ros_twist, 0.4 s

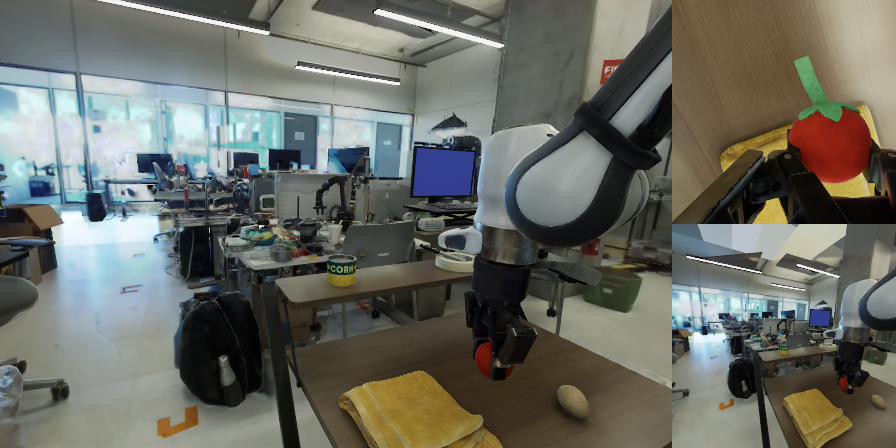R 588 132 102, 0 0 -100, -95 32 0, 43. Camera 270 535 395, 90 -40 -18, -40 -92 3

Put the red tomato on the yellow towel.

twist: {linear: {x: 0.060, y: 0.156, z: -0.052}, angular: {x: -0.01, y: 0.01, z: -0.63}}
gripper: {position: 0.003}
